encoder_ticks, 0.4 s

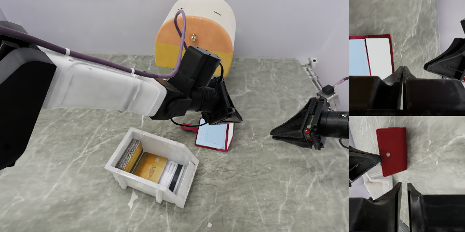R joints -21 92 44 -18 -52 15, 312 -279 83, 53 64 -56, -14 -58 -80, 11. L joints -49 128 89 8 11 -55, 353 -186 90, 41 -76 -50, -20 -61 76, 0. Camera -14 -20 501, 66 -1 -75, 1 -100 3
1804,3090,2554,1844,1459,2222,11,1496,3503,3060,2140,2179,1425,0

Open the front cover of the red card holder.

1734,2989,2547,1609,1449,2067,20,1442,3611,3186,2039,2095,1419,0
